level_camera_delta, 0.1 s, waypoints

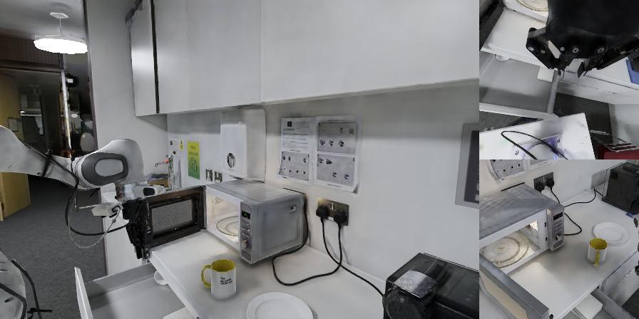R -286 383 726, 17 98 -14, 70 -22 -68, 38. Camera 561, 0 13 99, 100 0 0

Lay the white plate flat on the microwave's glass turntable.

R556516484486491470501
